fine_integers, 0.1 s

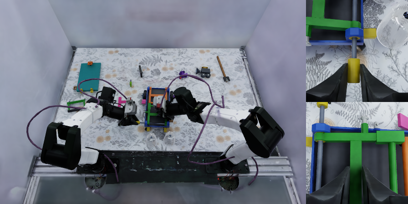R 228 19 96, 15 85 -51, 98 -6 18, 14. L 193 122 86, -6 -88 -46, -100 6 1, 14. Camera -194 36 937, 50 1 -86, 0 -100 -1
22756,1883,9624,-16135,-16801,-11063,1373,19250,12236,8627,15018,-15847,8972,1359

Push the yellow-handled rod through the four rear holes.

22617,1972,9620,-16094,-16764,-11021,0,19265,11216,8619,14915,-15826,9178,0
